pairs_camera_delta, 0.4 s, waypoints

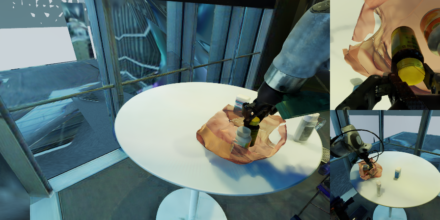R 299 36 542, -3 64 77, -98 15 -16, 40. Camera 404, -2 -88 -48

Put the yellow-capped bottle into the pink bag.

position x=-10 y=+1 z=+3 rotation rx=+0.1 ry=-0.7 rz=+1.7 grip=+14
